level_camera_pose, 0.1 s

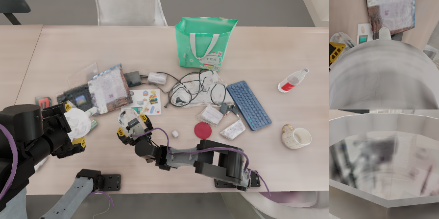R -140 737 233, -54 17 82, 83 -4 56, 92. L -268 506 155, 7 78 62, -28 -58 77, 90. Camera 850, 1 93 38, 100 -1 0
R465684308446517582583496556092 L433627289507578562472442577090

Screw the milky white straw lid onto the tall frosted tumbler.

R465688308445510583583498556093 L446629283527579555500443582083
